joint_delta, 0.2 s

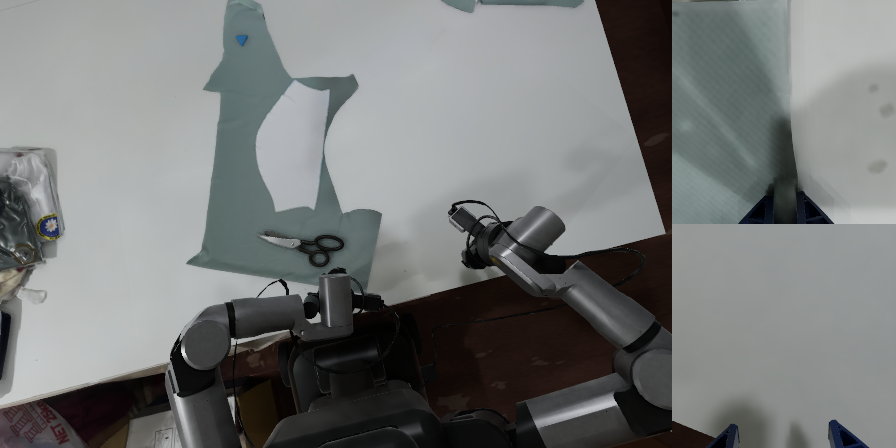R joints -80 -102 84 -113 80 -70 88, 297 -389 121, 0 0 -100, 51 -86 0, 40. L joints -96 25 -94 -102 -97 -67 -76, 270 -33 15, 1 -1 -100, -92 40 -1, 9. Camera 380 -63 1098, 6 -1 -100, -25 -97 0

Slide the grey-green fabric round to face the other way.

R500500500500500500500501 L500554494455497507544491
